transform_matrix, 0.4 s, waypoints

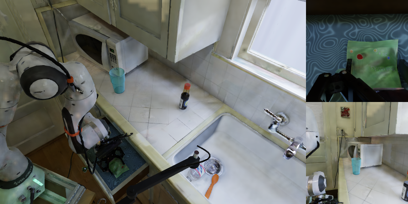R 254 -300 -178, -18 -57 -80, -92 39 -7, 76. Camera -113 -658 827, 64 27 -72, 40 -92 1
matrix: -0.357 -0.917 -0.180 0.254 -0.725 0.393 -0.566 -0.300 0.589 -0.071 -0.805 -0.178; gripper: 0.076

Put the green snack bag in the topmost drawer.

matrix: -0.358 -0.917 -0.178 0.255 -0.723 0.392 -0.568 -0.301 0.591 -0.074 -0.803 -0.174
